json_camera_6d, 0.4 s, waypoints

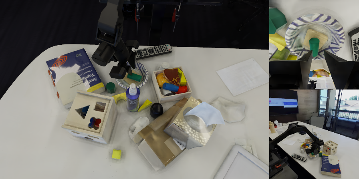R -12 -87 753, 37 54 75, 35 -84 42, 30. Camera 693, 0 -45 -89
{"arm": {"position": [-0.012, -0.087, 0.753], "rotation": [-0.857, -0.110, 0.503, 0.354, -0.835, 0.421], "gripper": 0.030}}

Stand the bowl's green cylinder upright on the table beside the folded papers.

{"arm": {"position": [-0.012, -0.084, 0.754], "rotation": [-0.860, -0.102, 0.500, 0.349, -0.832, 0.430], "gripper": 0.046}}
